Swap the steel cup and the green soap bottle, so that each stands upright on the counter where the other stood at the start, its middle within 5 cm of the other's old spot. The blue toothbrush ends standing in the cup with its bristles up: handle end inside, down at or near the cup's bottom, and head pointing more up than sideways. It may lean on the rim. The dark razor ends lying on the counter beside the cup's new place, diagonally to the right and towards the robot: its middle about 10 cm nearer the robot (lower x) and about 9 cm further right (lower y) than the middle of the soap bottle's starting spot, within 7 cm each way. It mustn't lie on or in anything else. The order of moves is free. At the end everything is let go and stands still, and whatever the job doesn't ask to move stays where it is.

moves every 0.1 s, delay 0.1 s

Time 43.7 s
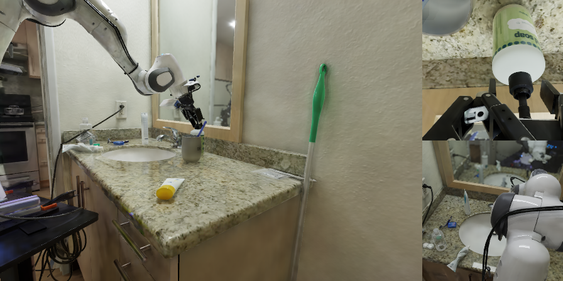C509 R487522511541587529442500582056e375423427

R498497499
R497498498
R497498498
R497498498
R497498498
R497498498
R497498498
R497498498
R497499498
R497499497
R497501497
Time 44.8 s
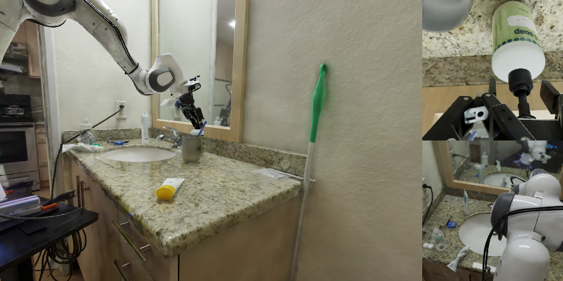C509 R487521511541586530442500582056e375423427

R497501497
R498501498
hold
hold
hold
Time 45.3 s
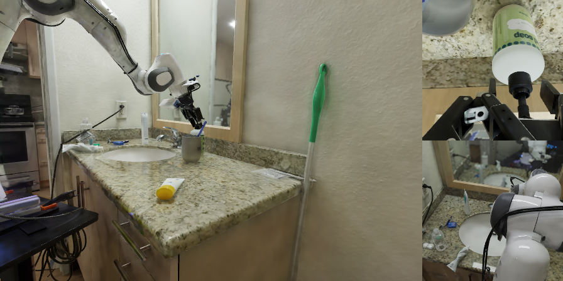C509 R486521510541587529442500582056e375423427

hold
R501500500499500500460
R501500500499500500460
R501500501500500500460
R500500501500500500460
R500500501500500500474
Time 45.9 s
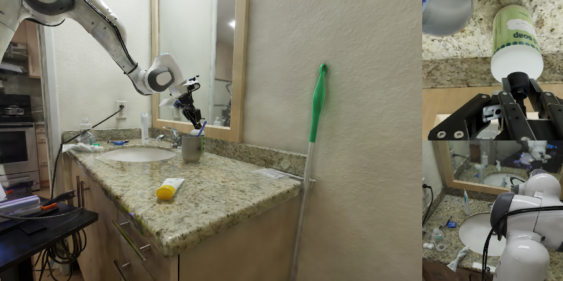C509 R486521510541587529442500582027e374422427

R500500501500500500474
R500500501500500500474
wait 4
R499489501
R497477501
R481464505500496500490
R467453509500493500490
R455457511501491500490
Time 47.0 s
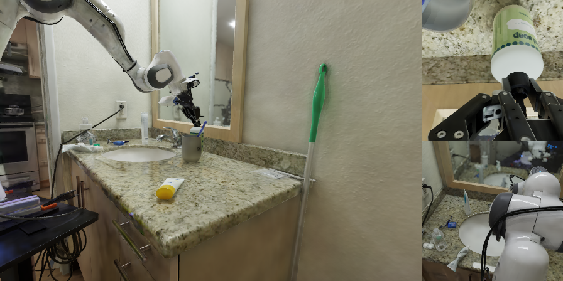C509 R483515512540587529441501581026e371420426

R447466509501489500490
R445476507501489500490
R460486502500491500490
R462487502500491500490
R461486503501491500490
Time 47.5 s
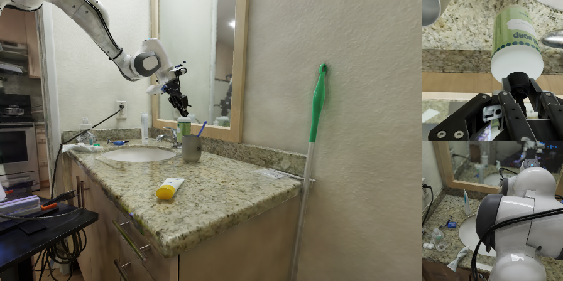C509 R467506516537587532433501575026e360413422

R456484507501490500490
R465485505501492500490
R462483505501491500490
R460482505502491500490
R455481507502489500490
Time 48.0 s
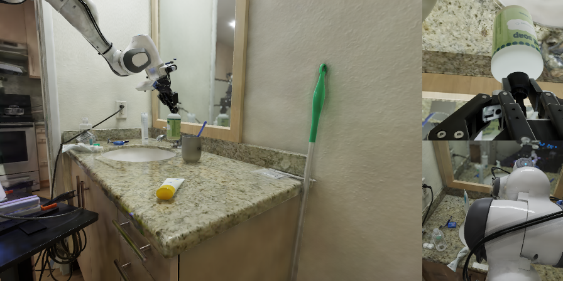C509 R454503519534587535427500568026e353410419

R464484505501492500490
R463483505501491499490
R461482506501491499490
R456481508502490499490
R465483506502492499490
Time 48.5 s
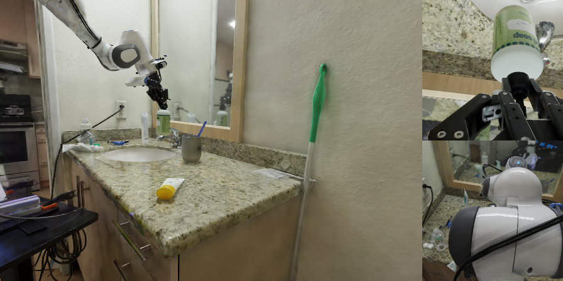C509 R440498522530587538421500561026e345407416

R464483508502491499490
R462483509501490499490
R458483513501488499490
R467485511502490499490
R468488517502489499490
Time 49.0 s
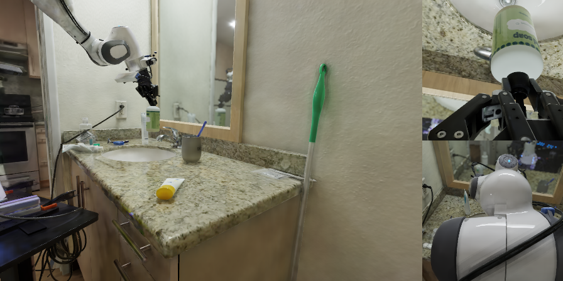C509 R426494526526587541415500553026e338406413

R470491524502487499490
R468494531502485500490
R476499541502485500490
R486504548502485500490
R496509555502485500490
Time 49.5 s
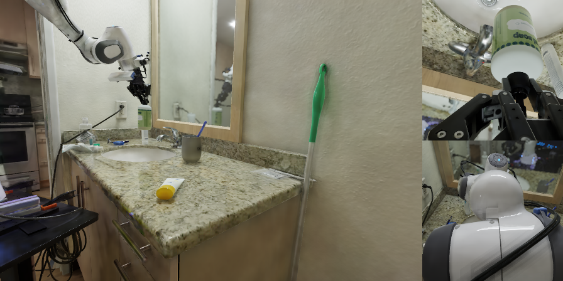C509 R414494534521587544408502540026e337406414

R503509546502488501490
R512513548502489501490
R517515549503489501490
R520516553503488500490
R517512545503490500490
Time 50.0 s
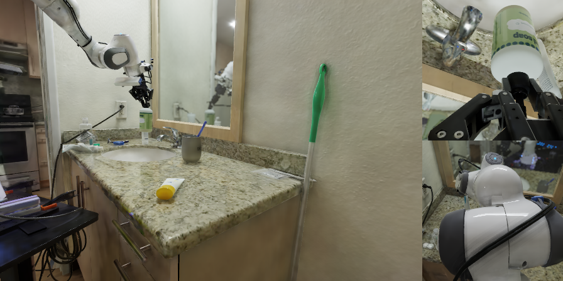C509 R415499547514588546404500529026e346409422

R518514547503490500490
R519515548502490499490
R521516552502489499490
R518512544502491499490
R519516545503491500490
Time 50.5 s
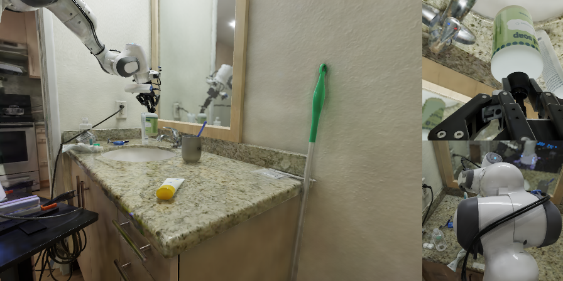C509 R419506560510588547402500520026e356415432

R520518543503491500490
R520519542502491499490
R517514536502492499490
R515515531503494499490
R513514525503495500490
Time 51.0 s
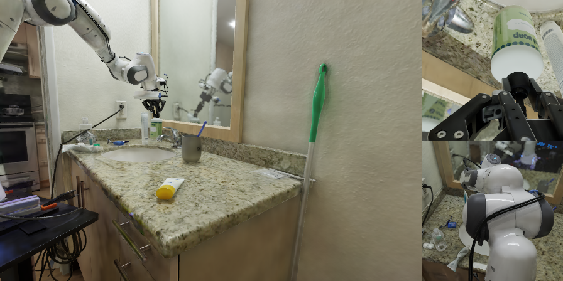C509 R423513570506588548401500513026e364423439

R512514521503495499490
R512511518503496499490
R511509516503497499490
R510508514503497499490
R509507512503498498490
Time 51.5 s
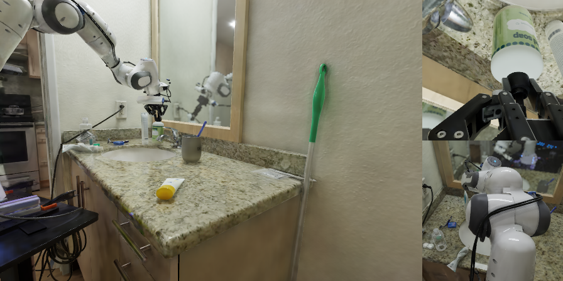C509 R424518572504588547401499510026e367427443

R509508512503498498490
R509508512503498498490
R510507512504498498490
R511504512504498498490
R511501512504498498490
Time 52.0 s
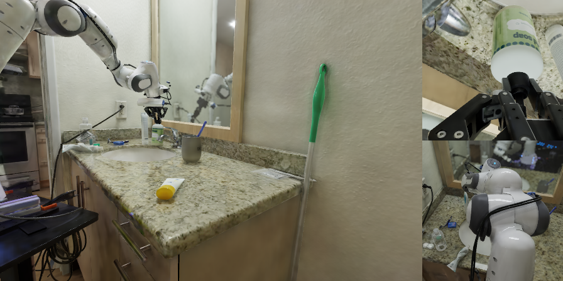C509 R424521573503588547400499510026e368428444

R510501511504499498490
R510501511504499498490
R510501511504499498490
R509501509503499499490
R506500507
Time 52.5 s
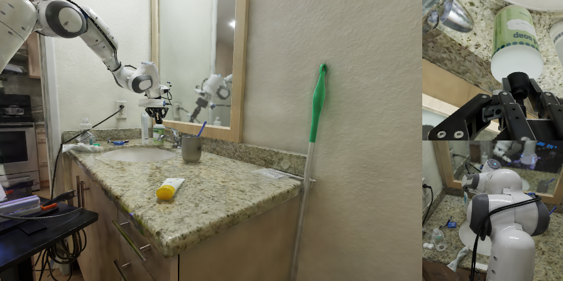C509 R425521574505587549400500509026e369429444

R503500504
hold
hold
R497500499
R497500498
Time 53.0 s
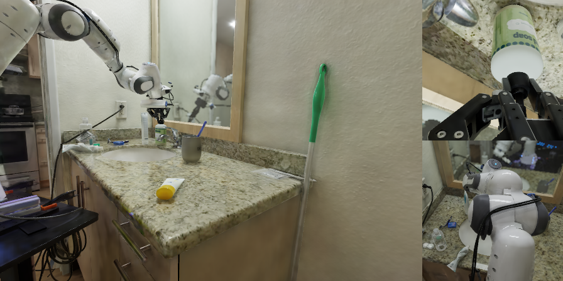C509 R427521576505587550400500509026e370431445

R497500498
R497500498
R497500498
R497500498
R498500498
R499500498
R499500498
R499500498
R499500498
R499500498
R499500498
R499500498
R499500498
R499500498500500500526
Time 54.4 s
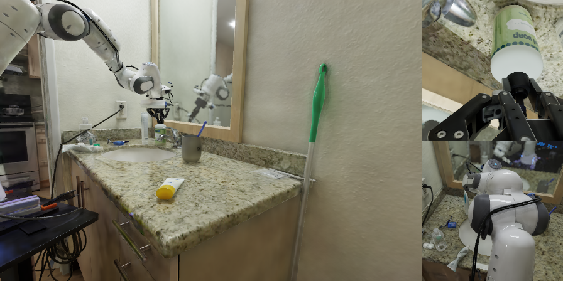C509 R426521576504587550400500509026e370431445

R499500498500500500526
R499500498500500500526
R500500498500500499520
R501498499500500499507
R502497500
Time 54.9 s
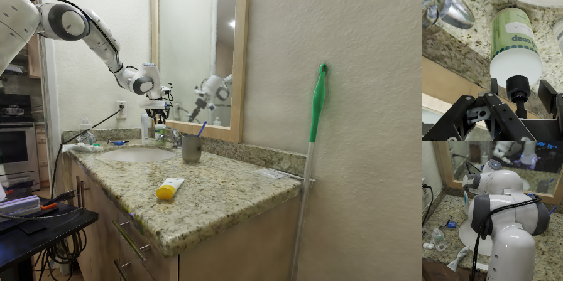C509 R426522575503587550400499508052e370430445

R502497500
R502498500
hold
hold
hold
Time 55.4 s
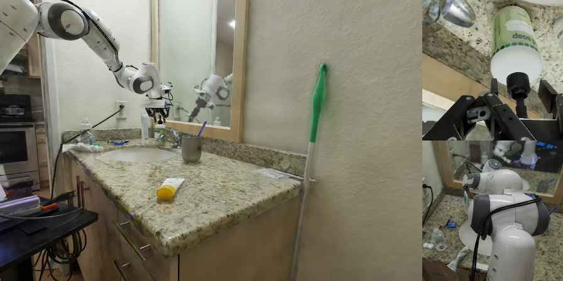C509 R426521575504587550400500508052e369429444

hold
R501491494
R500480488
R492467475499502501500
R482457463498504503500
R468467459496508505494
R457481458494511507494
R451496461493514509494
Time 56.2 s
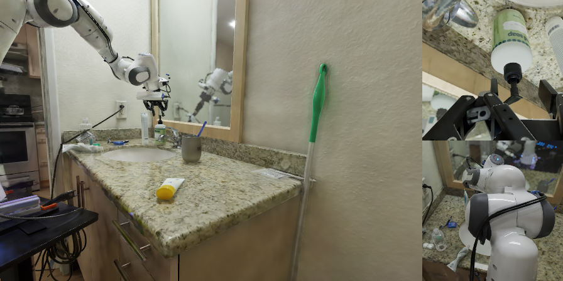C509 R422510566506587549401499514047e363421438

R460504472494511507500
R461510479495512508500
R461513483495514508500
R458515484494516508500
R468510489496513506500
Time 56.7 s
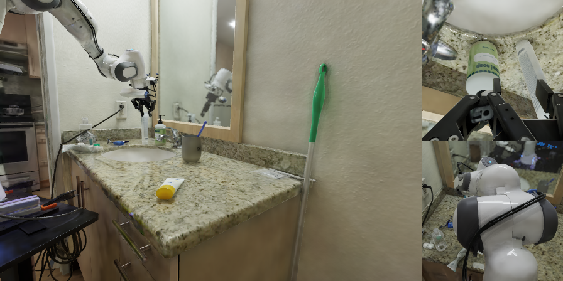C509 R407514557504591542405491529046e354415432

R467509494496513505493
R466510498495515505493
R465512501494516505493
R462514509494516506500
R462515516494517506500
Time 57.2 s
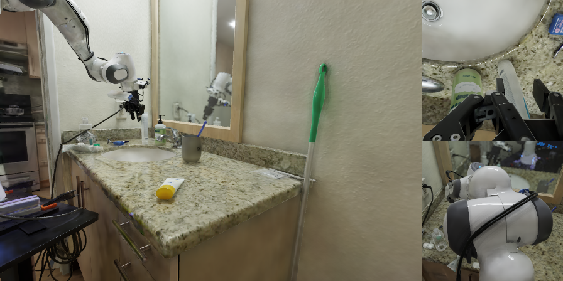C509 R394519556503593537412485545040e350413433

R464515520493516506500
R467518527493516506500
R470520535493515507500
R472522542493515507500
R482519537494512505500
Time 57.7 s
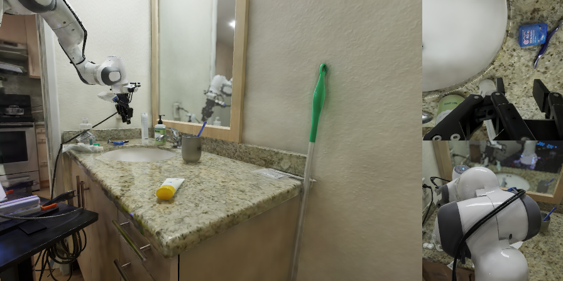C509 R379524561501595530424481562040e348415438

R486522536495511504495
R489523533495509503495
R490523530495509502495
R490521529496508502500
R491518526496507501500
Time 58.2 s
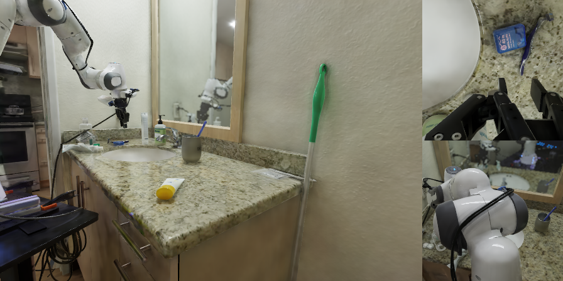C509 R373530570498596526432479570035e349421446

R495514521497505500500
R498513517497504500500
R500512515497503499500
R501513513497502499500
R501514513497502499500
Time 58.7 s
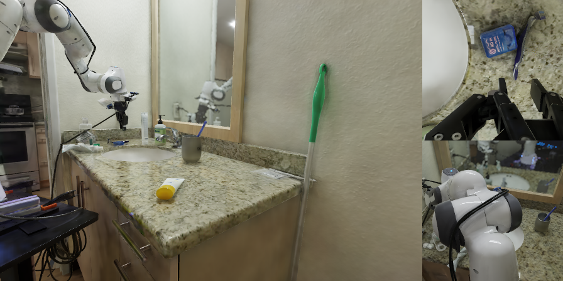C509 R371534573497597525435479573035e350424450

R500515513498502499500
R500515514498502499500
R500512513498502499500
R501509513498502498500
R501507513499502498500
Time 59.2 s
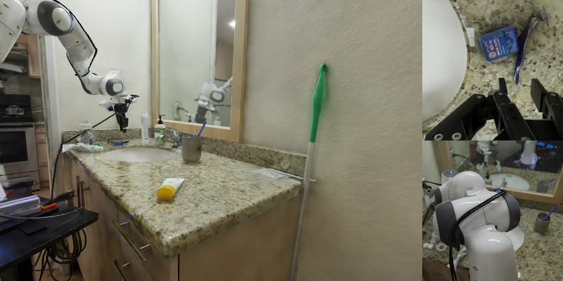C509 R370537573496597524435479573035e350426452

R501506512499502498500
R501505511499502498500
R502505511499502498500
R501505510
R501504508
